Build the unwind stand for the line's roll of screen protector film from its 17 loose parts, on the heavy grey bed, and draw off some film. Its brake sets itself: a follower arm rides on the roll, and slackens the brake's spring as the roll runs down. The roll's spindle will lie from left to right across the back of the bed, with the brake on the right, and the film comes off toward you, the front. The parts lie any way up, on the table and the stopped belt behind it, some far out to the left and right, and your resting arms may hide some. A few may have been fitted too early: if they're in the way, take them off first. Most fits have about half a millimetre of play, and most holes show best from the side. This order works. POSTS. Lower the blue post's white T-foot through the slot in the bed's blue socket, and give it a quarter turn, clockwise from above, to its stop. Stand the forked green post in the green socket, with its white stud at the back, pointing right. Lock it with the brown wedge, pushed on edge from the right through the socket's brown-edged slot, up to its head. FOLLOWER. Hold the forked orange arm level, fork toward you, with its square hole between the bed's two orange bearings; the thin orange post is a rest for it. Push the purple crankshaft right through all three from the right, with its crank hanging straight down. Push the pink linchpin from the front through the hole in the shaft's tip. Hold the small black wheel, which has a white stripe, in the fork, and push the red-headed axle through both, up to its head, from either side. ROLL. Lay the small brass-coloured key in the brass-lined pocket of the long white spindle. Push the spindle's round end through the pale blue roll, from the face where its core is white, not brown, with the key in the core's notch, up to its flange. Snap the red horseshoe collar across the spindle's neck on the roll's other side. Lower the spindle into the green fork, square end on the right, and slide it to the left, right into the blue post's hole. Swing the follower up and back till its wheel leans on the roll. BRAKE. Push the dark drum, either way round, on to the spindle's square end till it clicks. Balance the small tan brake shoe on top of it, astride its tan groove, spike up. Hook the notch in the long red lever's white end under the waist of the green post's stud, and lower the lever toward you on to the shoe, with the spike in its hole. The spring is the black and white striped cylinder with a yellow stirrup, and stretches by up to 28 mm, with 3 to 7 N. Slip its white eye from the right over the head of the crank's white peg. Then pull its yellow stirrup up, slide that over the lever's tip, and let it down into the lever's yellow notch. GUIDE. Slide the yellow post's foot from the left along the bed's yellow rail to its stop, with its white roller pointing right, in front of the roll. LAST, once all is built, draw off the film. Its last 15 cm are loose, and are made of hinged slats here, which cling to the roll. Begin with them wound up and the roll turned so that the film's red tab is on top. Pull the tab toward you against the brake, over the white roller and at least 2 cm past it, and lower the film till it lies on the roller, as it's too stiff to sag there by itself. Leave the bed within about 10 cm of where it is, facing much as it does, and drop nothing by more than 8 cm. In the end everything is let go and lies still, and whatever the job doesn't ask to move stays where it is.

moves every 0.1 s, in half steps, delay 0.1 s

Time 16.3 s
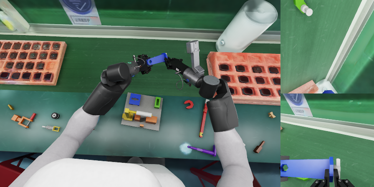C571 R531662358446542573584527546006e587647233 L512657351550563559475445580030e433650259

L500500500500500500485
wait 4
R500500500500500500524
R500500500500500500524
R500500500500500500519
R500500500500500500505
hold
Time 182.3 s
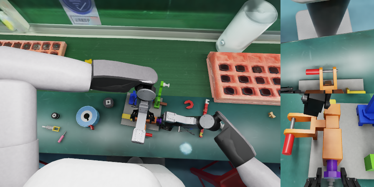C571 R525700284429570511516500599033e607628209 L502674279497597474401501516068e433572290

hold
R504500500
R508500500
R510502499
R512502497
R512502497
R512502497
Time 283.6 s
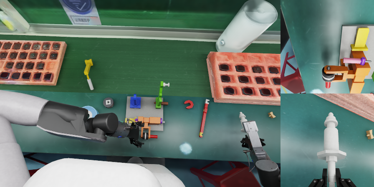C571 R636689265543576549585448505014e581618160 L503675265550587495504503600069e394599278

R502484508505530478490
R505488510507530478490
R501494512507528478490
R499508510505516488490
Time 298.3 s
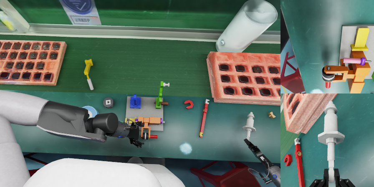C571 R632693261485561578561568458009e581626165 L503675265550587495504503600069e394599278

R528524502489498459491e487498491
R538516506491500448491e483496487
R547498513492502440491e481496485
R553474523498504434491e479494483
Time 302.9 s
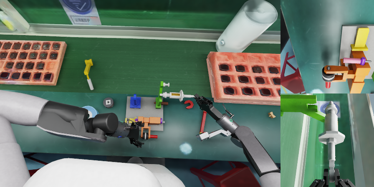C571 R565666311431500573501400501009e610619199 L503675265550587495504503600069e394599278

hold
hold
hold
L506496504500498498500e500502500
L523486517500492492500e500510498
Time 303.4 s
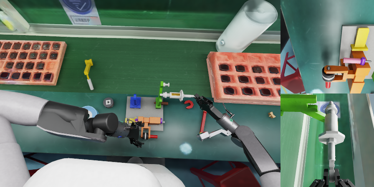C571 R565666312431500573501400500009e610619199 L503675265550587495504503600069e394600277

L544472533497484484500e500522494
L559458552497474476500e500536492
L567446572494464470500e499546486
L564436590492456468500e499552482
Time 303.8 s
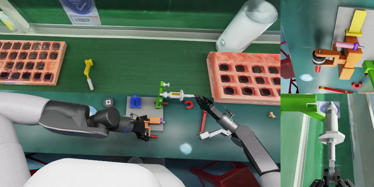C571 R565666312431500573501400500009e610619199 L512668273561580502491505599069e395604276

L551430611488448467500e499558478
L534430626484440465500e498562472
L508438638480436467500e498564468
L479450644476434471500e500562462
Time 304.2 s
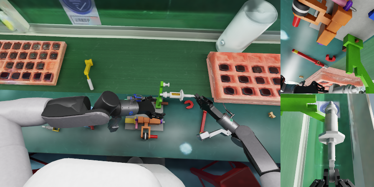C571 R565666312431500573501400500009e610619199 L521654296573565521457520588069e395615272

L453464643472432474500e500560460
L432482632470432476500e497556456
L415502615469436480500e497550456
L408516596467444482500e497544456
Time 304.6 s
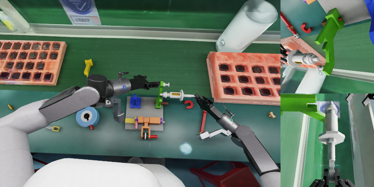C571 R565666312431500573501400500009e610619199 L511648323568559544428544553069e394626265

L408524576469450486500e498538460
L417528557473458490500e498530466
L438524536479470491500e498522472
L461516520488482495500e499514482
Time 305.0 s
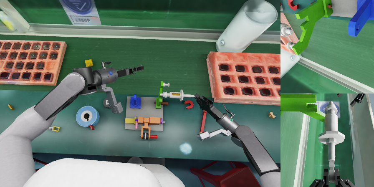C571 R565666312431500573501400500009e610619199 L494652337558563552421558518069e394633258

L482508507496494498500e499506490
L496502500
hold
hold
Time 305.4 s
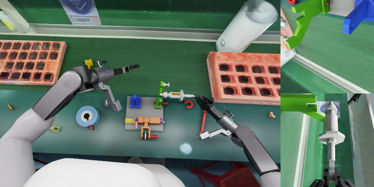C571 R565666312431500573501400500009e610619199 L491653339556564553421560512069e394635256

hold
L500502500498498496500e500504496
L502506494491496487500e501510486
L501510488482494475500e500520474
L495514488474488464500e502528460
L487512491467482452500e501534446
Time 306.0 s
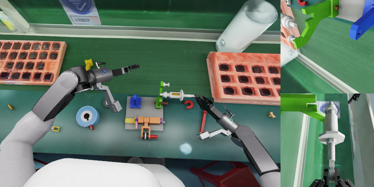C571 R565666312431500573501400500009e610619199 L491654337563560549429570505069e394637252

L474512496462476442500e502536432
L450512503460468436500e501536418
L421516513458460434500e500534406
L389522523458450432500e500526398
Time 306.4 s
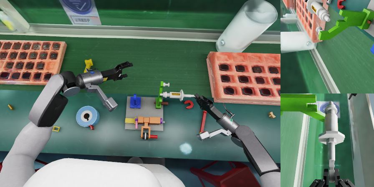C571 R565666312431500573501400500009e610619199 L485654337577543548466590474069e394644238

L351532527462442432500e499518390
L313546523464436436500e499508384
L278560514464428442500e501496384
L253566495469424450500e501486384
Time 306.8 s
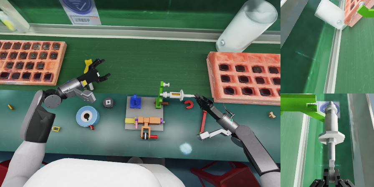C571 R565666312431500573501400500009e610619199 L455658342568521571527582450069e394646217

L238572468473424458500e499476390
L232572444478426465500e500466398
L239566424480428473500e500462408
L258554411483434481500e501460420
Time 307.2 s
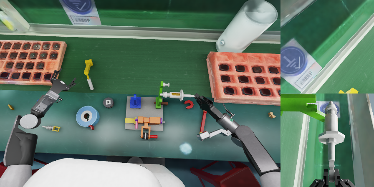C571 R565666312431500573501400500009e610619199 L403669337529519594573559465069e394642197

L290540405487444487500e500460432
L328526410489454491500e501464446
L373518426492466494500e500472462
L425510452496480498500e501482476
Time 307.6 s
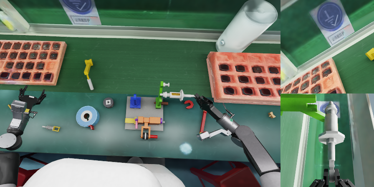C571 R565666312431500573501400500009e610619199 L364675320496525597586550491069e394635184

L469506480498490500500e499492490
L494502494
hold
hold
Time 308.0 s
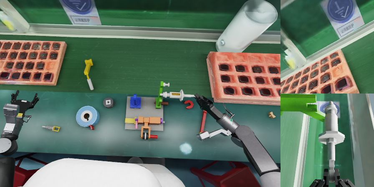C571 R565666312431500573501400500009e610619199 L357676316489526596587550496069e394633182

hold
L472502498502486492500e506508502
L405506488507454476500e525528509
L343528461511418457500e545554521
L335572426509398443500e562568532
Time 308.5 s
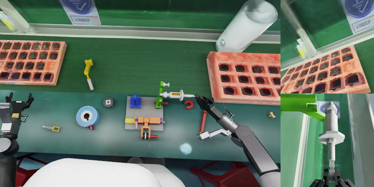C571 R565666312431500573501400500009e610619199 L344677314471526592591538518069e397637183

L382618405502402434500e569570542
L447628415496422438500e563558542
L489592449497454458500e542538533
L501536486501482482500e519516517
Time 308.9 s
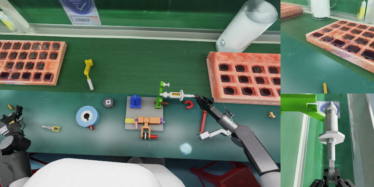C571 R565666312431500573501400500009e610619199 L323699297437547562571504570069e408648190

L498506498
hold
hold
hold
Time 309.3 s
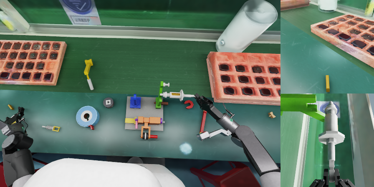C571 R565666312431500573501400500009e610619199 L324702296436550559568501573069e410650193

L479502517498500500500e489506525
L445508549496498496500e472514572
L434502560498496494500e465514586
L458492539e479506553
L487496511
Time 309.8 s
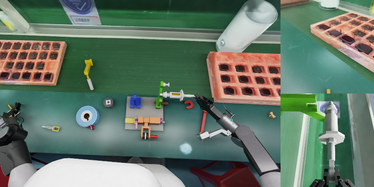C571 R565666312431500573501400500009e610619199 L315703303437553557567500574069e406652202

hold
hold
hold
L498502502500502500460
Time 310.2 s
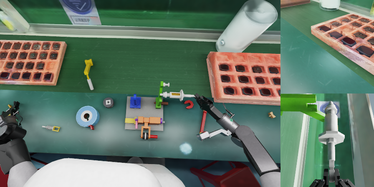C571 R565666312431500573501400500009e610619199 L314703304437553556567500575069e405652204

L494504504500502500460
L492502504500500500470
L494502508500500500490
L496504508
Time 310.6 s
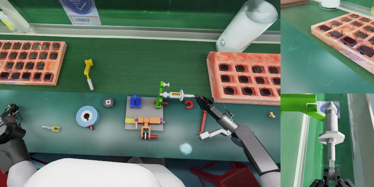C571 R565666312431500573501400500009e610619199 L313704304437553556567500574029e405652205

L496504506
L494504506500500502488
L494504508500500502488
L496504508500502500492
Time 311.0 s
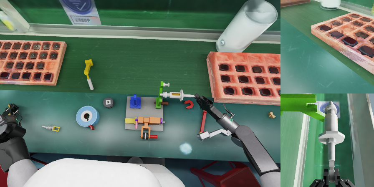C571 R565666312431500573501400500009e610619199 L312705305437553556567500575021e404652206

L498500504
hold
hold
hold
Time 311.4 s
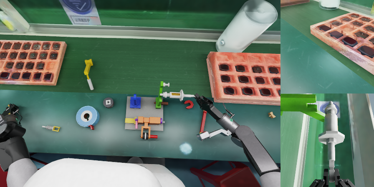C571 R565666312431500573501400500009e610619199 L312705306437553557567500574017e404652207

L500500502500500500483
L500500502500500500483
L500500502500500500492
L500500502500500500494
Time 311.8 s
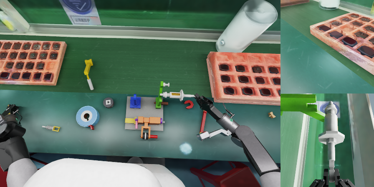C571 R565666312431500573501400500009e610619199 L312705306437553557567500574007e403652206

L500500502500500500494
L500500500500500500494
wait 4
L500460500
L500420500
L496432502
L496472502
hold
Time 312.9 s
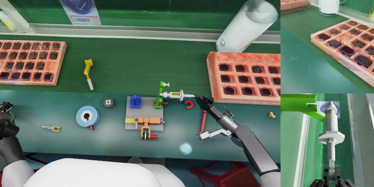C571 R565666312431500573501400500009e610619199 L312695306437553557567500574007e403651205

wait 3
L517490521502506500494e500500500
L567460580508526502494e490496501
L645422651516554501494e480488503
L732392690522578501494e470482504
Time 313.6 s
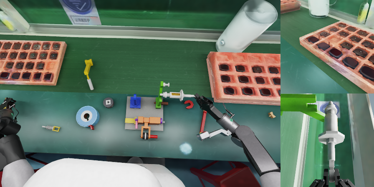C571 R565666312431500573501400500009e610619199 L321690317445551566576498565007e402650205

L664428618514552501494e480488503
L717428601514562499494e476486503
L832410596518592493494e466478504
L756428565514568495494e474484504
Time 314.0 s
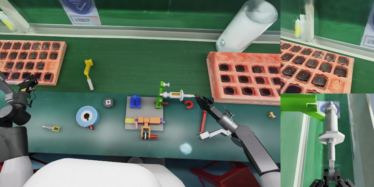C571 R565666312431500573501400500009e610619199 L367673343484542589597490522007e397647205

L765442508508568494494e474482504
L850434459507592486494e468476506
L760448458505568490494e478482503
L718460421501560490494e480482503
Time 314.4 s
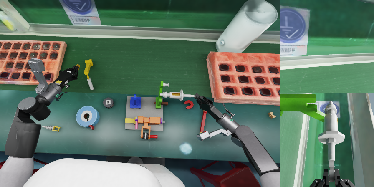C571 R565666312431500573501400500009e610619199 L427659344537534586593483467007e391643207

L741452379501570486494e476478503
L736448357499570484494e478480503
L634470402497542490494e486486501
L553488457500518496494e494494500
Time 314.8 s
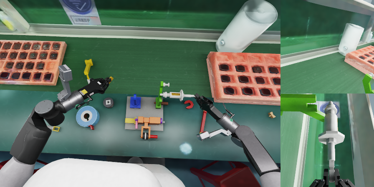C571 R565666312431500573501400500009e610619199 L469651323572529563569475432007e387640207

L511498489
hold
hold
hold
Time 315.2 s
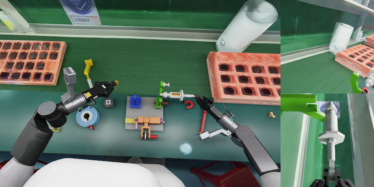C571 R565666312431500573501400500009e610619199 L473650319576528559565474429007e387640208

L506502502e504504504
L520506505502504500494e513516513
L543510511502512498494e528532530
L569514514502520498494e541544552
L595512516504526500494e554548571
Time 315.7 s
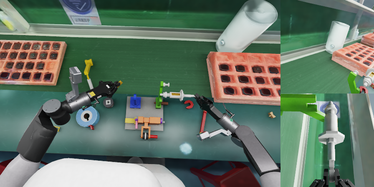C571 R565666312431500573501400500009e610619199 L479652320579528555561475425007e390643212

L623506511506532500494e563548588
L646500503506540504494e572540604
L662496490509546509494e579528617
L665488482513548513494e584514621
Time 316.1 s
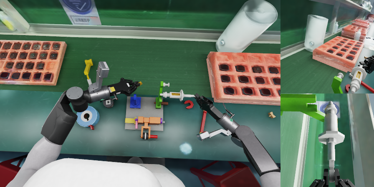C571 R565666312431500573501400500009e610619199 L504655320589530535541480411007e403651229

L658488470515548517494e581498619
L642490463515546521494e577484614
L620494463515542523494e570474600
L594496468515534523494e561470582
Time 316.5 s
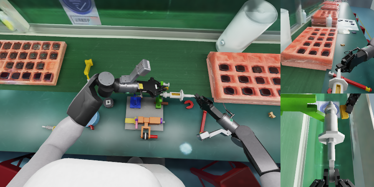C571 R565666312431500573501400500009e610619199 L533655314591540508512493401007e418651251

L567498476513524519494e546472561
L539498486509514511494e528480536
L516500495504506506494e511492515
hold
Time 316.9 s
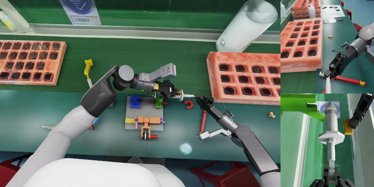C571 R565666312431500573501400500009e610619199 L544655309587550498497501400007e426647262

hold
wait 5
L498502500498500504494
L496506500496500506494
hold
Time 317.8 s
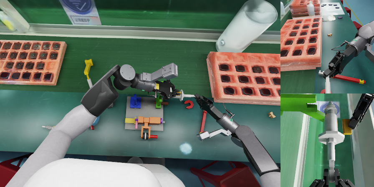C571 R565666312431500573501400500009e610619199 L544656309585552497497500400007e427646262

L500506500
L500508500
L500510500
L500512500
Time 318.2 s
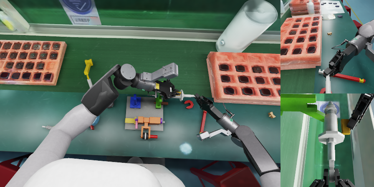C571 R565666312431500573501400500009e610619199 L544656309585553497497500400007e427646263

L500512500
L498510500
L498510498
L498512500
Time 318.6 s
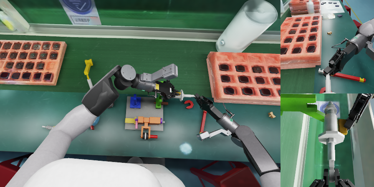C571 R565666312431500573501400500009e610619199 L544658309585553497497500400007e427646262

L498512500
L498512500
L498512500
L500500500
